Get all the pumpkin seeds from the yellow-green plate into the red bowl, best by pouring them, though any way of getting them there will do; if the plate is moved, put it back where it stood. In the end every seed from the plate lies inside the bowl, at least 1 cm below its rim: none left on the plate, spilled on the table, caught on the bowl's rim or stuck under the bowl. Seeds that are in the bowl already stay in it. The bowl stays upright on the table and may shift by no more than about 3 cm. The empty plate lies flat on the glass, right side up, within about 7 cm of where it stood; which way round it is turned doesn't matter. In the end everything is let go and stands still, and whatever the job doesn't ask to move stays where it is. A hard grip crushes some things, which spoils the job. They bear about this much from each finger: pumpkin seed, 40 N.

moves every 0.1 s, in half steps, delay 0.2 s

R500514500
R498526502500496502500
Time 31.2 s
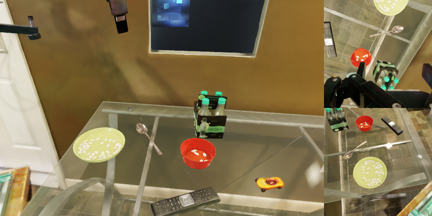C531 R480522376507596526471477593087e371465299

R497564505503492503491
R498596509505486503491
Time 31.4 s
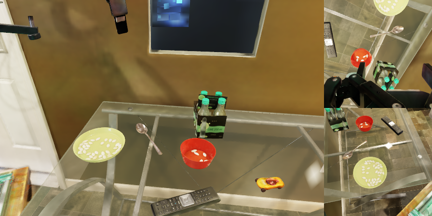C531 R480523376506597525471477593087e371465299

R497634515505482505484
R494658518508478507491
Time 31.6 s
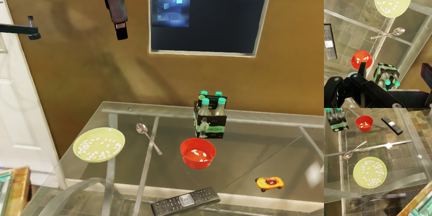C531 R480526375505597525471478593085e371465299

R492668518508476508483
R490672519510474510490
